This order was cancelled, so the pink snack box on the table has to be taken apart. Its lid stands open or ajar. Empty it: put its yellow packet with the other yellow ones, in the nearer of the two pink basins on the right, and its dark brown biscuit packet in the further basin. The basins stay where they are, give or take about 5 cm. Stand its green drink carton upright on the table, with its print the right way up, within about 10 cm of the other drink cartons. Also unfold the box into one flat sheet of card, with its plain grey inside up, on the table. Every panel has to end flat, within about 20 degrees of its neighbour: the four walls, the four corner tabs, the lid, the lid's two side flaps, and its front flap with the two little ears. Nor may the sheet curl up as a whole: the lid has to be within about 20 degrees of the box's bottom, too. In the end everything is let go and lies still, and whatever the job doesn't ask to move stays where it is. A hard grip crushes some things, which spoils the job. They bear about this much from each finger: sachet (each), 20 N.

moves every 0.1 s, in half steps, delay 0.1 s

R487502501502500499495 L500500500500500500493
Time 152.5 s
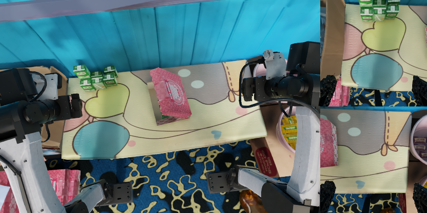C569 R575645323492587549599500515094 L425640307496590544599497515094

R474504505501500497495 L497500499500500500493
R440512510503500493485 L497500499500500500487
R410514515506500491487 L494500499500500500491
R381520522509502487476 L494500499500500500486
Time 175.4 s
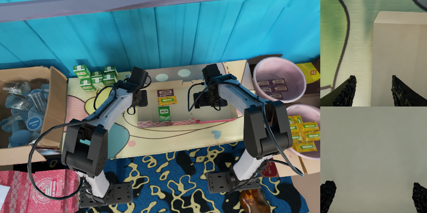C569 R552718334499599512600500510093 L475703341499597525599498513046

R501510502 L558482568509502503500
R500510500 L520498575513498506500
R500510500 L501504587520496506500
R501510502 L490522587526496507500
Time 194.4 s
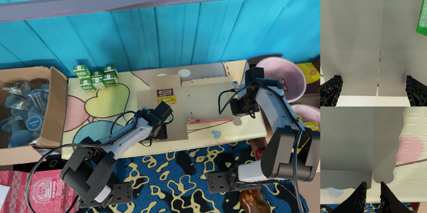C569 R577706320499600503599500515031 L489714300501600502599499513080

R363502526498512501540 L499508498
R366506522498516501526 L499508498
R391510511498518501518 L499508498
R407512500498518501507 L499508498
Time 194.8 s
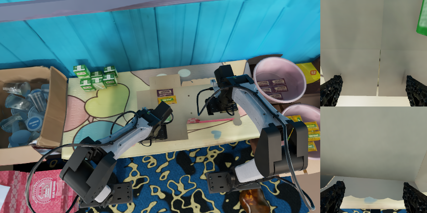C569 R555706321499600503599500517074 L489714300501600502599499513080

R435510502500516500505 L499508498
R451508505501514502500 L499508498
R470508512501512502500 L499508498
R479508516501510502500 L499508498
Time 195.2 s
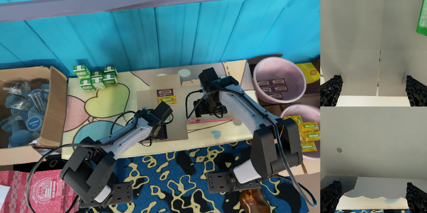C569 R548707319500600502599500513078 L489714300501600502599499513080

R483508518501506502500 L499508498
R483508518 L499508498
R483508518 L499508498
R483508518 L499508498
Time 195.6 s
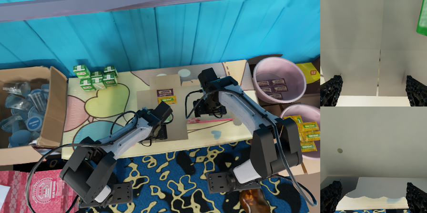C569 R548707319500600501599500511078 L489714300501600502599499513080

R485504517 L499508498
R488500515 L499508498
R491498513 L499508498
R494498506 L499508498
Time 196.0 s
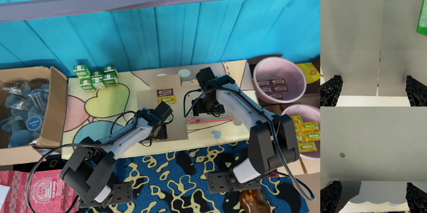C569 R547708321500600502600500510078 L489714300501600502599499513080

R495500503 L499508498
L499508498
L499508498
L499508498
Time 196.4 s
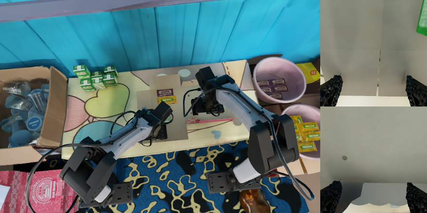C569 R546708321499600503600500510078 L489714300501600502599499513080

L499508498
R502504489495500503500 L499508498
R503510479491500504500 L499508498
R505514452489500505500 L499508498
R509520425487500506500 L499508498
R512532407489500505500 L499508498
R508530409496500505500 L499508498
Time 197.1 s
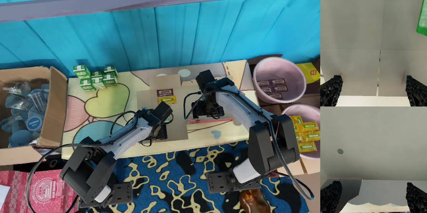C569 R548712312499600497599501510078 L489714300501600502599499513080

R502534437 L499508498
R500544455 L499508498
R500542474 L499508498
R498534482 L499508498
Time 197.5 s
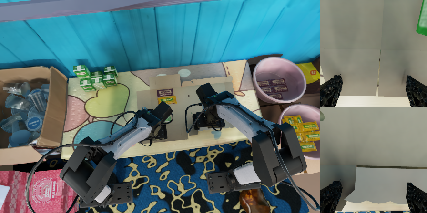C569 R548718306499600497599502510078 L489714300501600502599499513080

R499522487 L499508498
R500516486 L499508498
R501500483 L499508498
R501488480 L499508498
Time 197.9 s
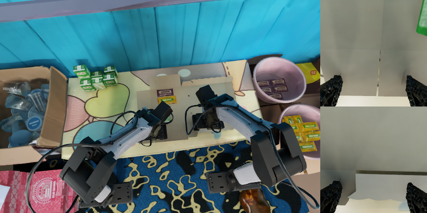C569 R548719307498600499600502510078 L489714300501600502599499513080

R502466484 L499508498
R501444490 L499508498
R497436514503500501500 L499508498
R498440534507500500500 L499508498
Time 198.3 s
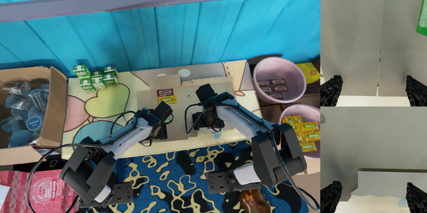C569 R547714309497600500599503510078 L489714300501600502599499513080

R499452569513500499500 L499508498
R503460598516500495500 L499508498
R505480625522500493500 L499508498
R510498641528500492500 L499508498
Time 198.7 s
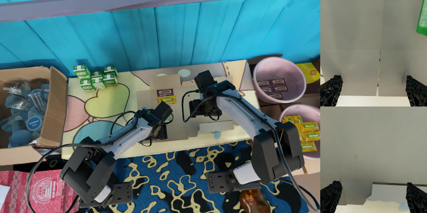C569 R542707325494599511599505509078 L489714300501600502599499513080

R512512644532498494500 L499508498
R507516652537498495500 L499508498
R506512643537498495500 L499508498
R504510633536498496500 L499508498
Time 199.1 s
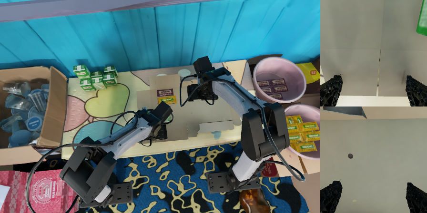C569 R542710345495597523600503509078 L489714300501600502599499513080

R506510620534498497500 L499508498
R508514612534498497500 L499508498
R511526591529498498500 L499508498
R513536575528498496500 L499508498
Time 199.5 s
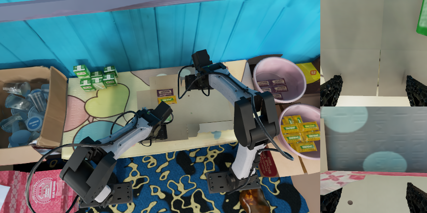C569 R540714360494594534599502510078 L489714300501600502599499513080

R515534557523500495500 L499508498
R516530544518500495500 L499508498
R519524526511500495500 L499508498
R520522513507500496500 L499508498
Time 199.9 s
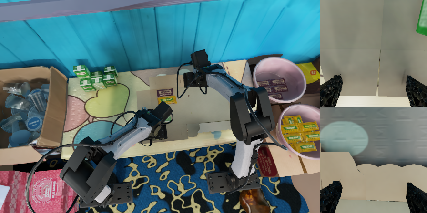C569 R539717367493590542599502511078 L489714300501600502599499513080

R522506505503500493500 L499508498
R524492501501500494500 L499508498
R528470489500500493500 L499508498
R533448481500502493500 L499508498
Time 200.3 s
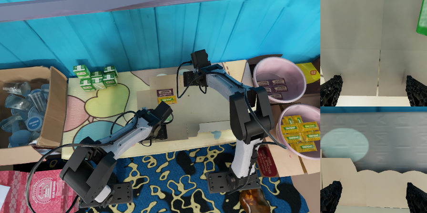C569 R539717367493590543599502511078 L489714300501600502599499513080

R550424449500502493482 L499508498
R566402422501502494482 L499508498
R585386391504500495470 L499508498
R592388372501500494480 L499508498
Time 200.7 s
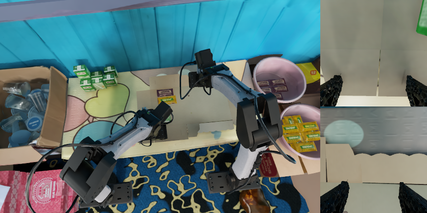C569 R545705359494590544600502510052 L489714300501600502599499513080

R591402363497498495472 L499508498
R582414362494496494482 L499508498
R571434374492496495479 L499508498
R559452384490494495488 L499508498
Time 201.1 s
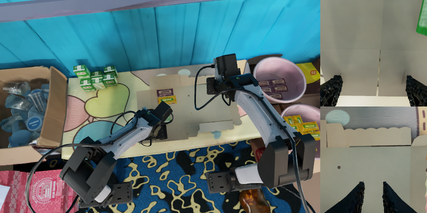C569 R558687342497588547600500507019 L489714300501600502599499513080

R540474410489494498490 L499508498
R528490429487494499500 L499508498
R517504449490494499500 L499508498
R511508462490494499500 L499508498
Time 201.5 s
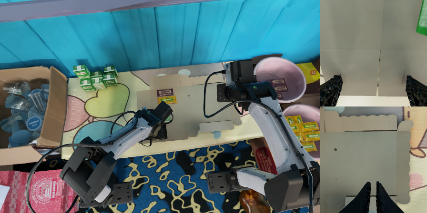C569 R562682334497590544600499508009 L489714300501600502599499513080

R508506471496496500500 L499508498
R507504477 L499508498
R506502480 L499508498
R506502480 L499508498
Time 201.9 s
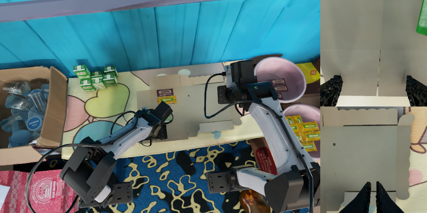C569 R562683332497590543600499509009 L489714300501600502599499513080

R506502484 L499508498
R503502491 L499508498
R501502494 L499508498
L499508498
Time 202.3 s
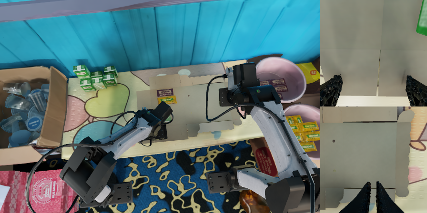C569 R563683330496590543600500510009 L489714300501600502599499513080

L499508498
L499508498
L499508498
R506508510497500499500 L499508498
R513514520 L499508498
R527536547492500498500 L499508498
R537558576486500497500 L499508498
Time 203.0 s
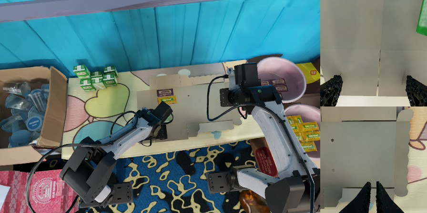C569 R565684330497591541600500509009 L489714300501600502599499513080

R550574611483498499500 L499508498
R556572640488496500500 L499508498
R556564647494496499500 L499508498
R554564639494494499500 L499508498
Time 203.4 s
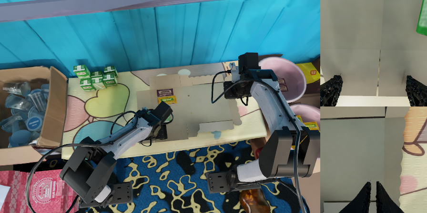C569 R575699344498597526600500507009 L489714300501600502599499513080

R541556616496494500490 L499508498
R535552599496494500490 L499508498
R521552570 L499508498
R509558554 L499508498
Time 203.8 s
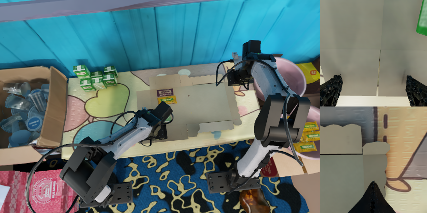C569 R582707359498597523600500508000 L489714300501600502599499513080

R500554540 L499508498
R497544547 L499508498
R499532553 L499508498
R497528554 L499508498
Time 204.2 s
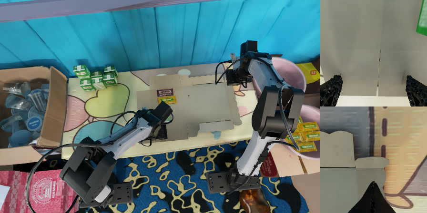C569 R582714362498598520600500509000 L489714300501600502599499513080

R495530551 L499508498
R494534547 L499508498
R495536537 L499508498
R496536531 L499508498
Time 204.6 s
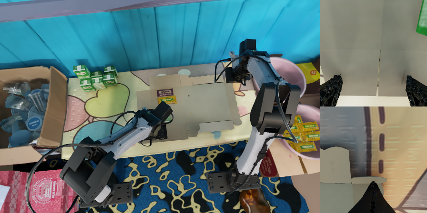C569 R583716365498598521600500509000 L489714300501600502599499513080

R496532527 L499508498
R495528525 L499508498
R495526522 L499508498
R495526522 L499508498
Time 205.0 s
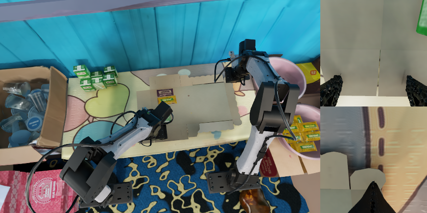C569 R583717366498598522600500509000 L489714300501600502599499513080

R494512520 L499508498
R494498520 L499508498
R495470518 L499508498
R496446512 L499508498
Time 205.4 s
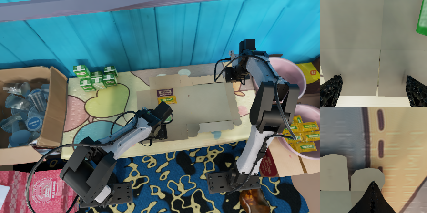C569 R583715369498597524600500509000 L489714300501600502599499513080

R483438485503500501514 L499508498
R469440456504500500507 L499508498
R443424415510500501507 L499508498
R425406394520500501500 L499508498
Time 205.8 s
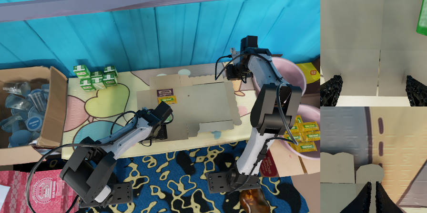C569 R578708359497597524599500511007 L489714300501600502599499513080

R420398394527502502508 L499508498
R424400408532506501506 L499508498
R440418429529508500507 L499508498
R454438439522510500500 L499508498
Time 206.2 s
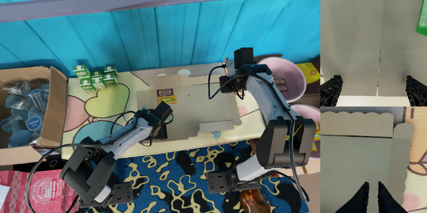C569 R566694344494594535599501514016 L489714300501600502599499513080

R474458460516510499500 L499508498
R487472473512512497500 L499508498
R499484487508510497500 L499508498
R504490495507510496500 L499508498
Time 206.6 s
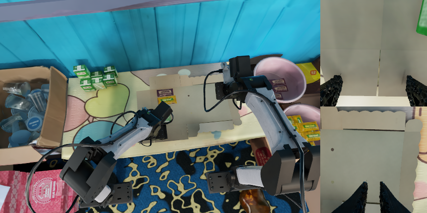C569 R561689338493591540599502513017 L489714300501600502599499513080

R507492500504508495500 L499508498
R507492500506508494500 L499508498
R507492503506506494500 L499508498
R506492501506506494500 L499508498
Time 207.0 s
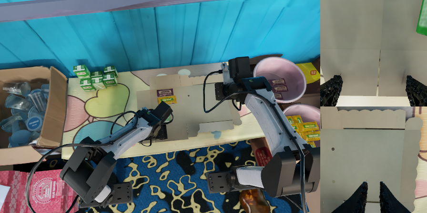C569 R561689338494592540599502512017 L489714300501600502599499513080

R504492502505506497500 L499508498
R504492502503504498500 L499508498
R503496505 L499508498
R500498504 L499508498
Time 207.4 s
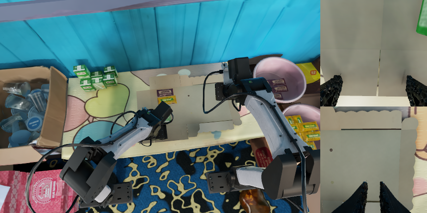C569 R562688338496591541600500509017 L489714300501600502599499513080

R500498504 L499508498
L499508498
L499508498
L499508498
L499508498
L499508498
L499508498
L499508498
L499496498
L499484498
L499452498
L500420500
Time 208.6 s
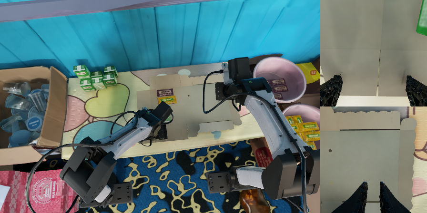C569 R562688338496591541600500509017 L489713300500600501599500513080

L506402510497502499500
L511392521497502495500
L522410538488502493500
L524436549478504492500
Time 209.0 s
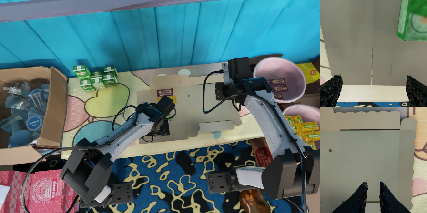C569 R562688338496591541600500509017 L493703304502600502599498513080

L532468568467506490500
L536486574460506490500
L535484566461508487500
L532476550464508488500
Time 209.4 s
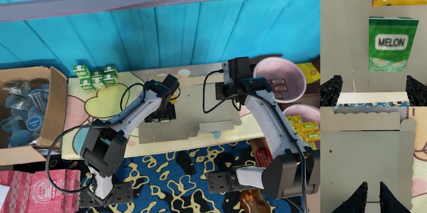C569 R562688338496591542600500509017 L501704321507599488599495514080

L516468521470508491500
L505466504476508492500
L493466485481506496500
L489466483486504497500
